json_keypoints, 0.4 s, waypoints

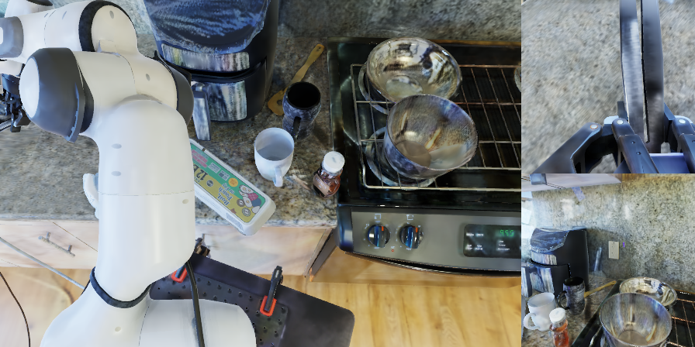R 333 642 22, -50 35 -79, 54 84 2, 32. Camera 32 -130 798, 43 14 -89, 32 -95 0
{"arm": {"points": [393.5, 600.0, 117.3, 318.9, 619.9, 21.8, 347.0, 663.3, 23.0]}}

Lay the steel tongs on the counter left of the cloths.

{"arm": {"points": [396.7, 606.7, 91.6, 332.3, 634.7, -6.2, 343.0, 651.7, -6.3]}}
